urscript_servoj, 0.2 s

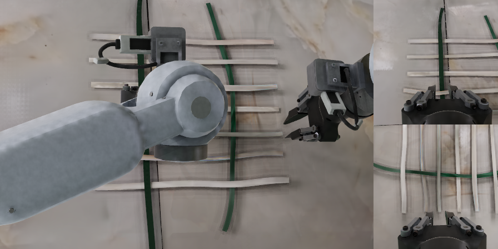R joints 38 49 -112 106 57 -33 -21, 364 -176 46, 0 14 -99, 100 -7 0, 24. L joints 14 -56 49 -105 -118 20 -77, 432 59 47, 34 -3 -94, -6 -100 1, 25. Camera 168 191 872, 25 -22 -94, -12 -97 20
servoj([0.6651, 0.8620, -1.9496, 1.8481, 1.0032, -0.5751, -0.3657]) # right
rq_move(187) # right
servoj([0.2501, -0.9790, 0.8625, -1.8294, -2.0634, 0.3541, -1.3515]) # left
rq_move(183) # left

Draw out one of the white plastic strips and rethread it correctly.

servoj([0.6745, 0.8929, -1.9809, 1.8407, 1.0420, -0.5507, -0.3402]) # right
rq_move(188) # right
servoj([0.2205, -0.9799, 0.8974, -1.8144, -2.0752, 0.3464, -1.3352]) # left
rq_move(186) # left
